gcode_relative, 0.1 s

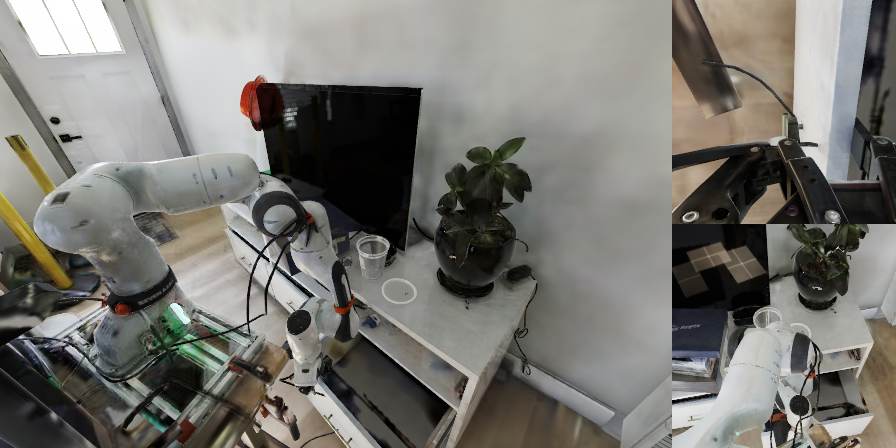R 184 -280 279, 4 -1 -100, 95 -31 4, 40. Camera -178 -633 1227, 72 44 -53, 48 -88 -8

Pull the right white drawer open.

G91 G1 X0.0 Y0.0 Z0.0 A0.0 B0.0 C0.0 S40.1
